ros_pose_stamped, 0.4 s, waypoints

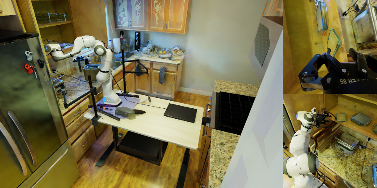R 561 285 568, 83 -41 -39, -33 19 -92, 55. Camera -1023 1468 1090, 32 -80 -50, -93 -38 0
pose: {position: {x: 0.5610, y: 0.2850, z: 0.5682}, orientation: {x: -0.430, y: 0.713, z: -0.467, w: 0.298}}
gripper: {position: 0.0551}

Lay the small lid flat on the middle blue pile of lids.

pose: {position: {x: 0.5736, y: 0.2903, z: 0.5764}, orientation: {x: -0.447, y: 0.695, z: -0.474, w: 0.305}}
gripper: {position: 0.0556}
